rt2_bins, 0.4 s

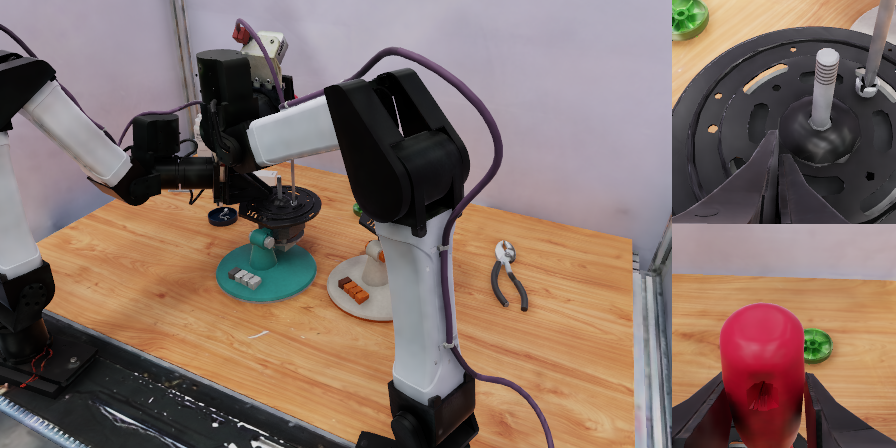R 366 28 298, 100 -9 -1, -9 -100 1, 28. L 370 92 149, 56 -82 -11, -83 -56 -2, 0. Camera -369 -308 585, 81 28 -52, 33 -94 1

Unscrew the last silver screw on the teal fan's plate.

0 128 127 127 131 131 184 255 128 128 128 128 128 128 255
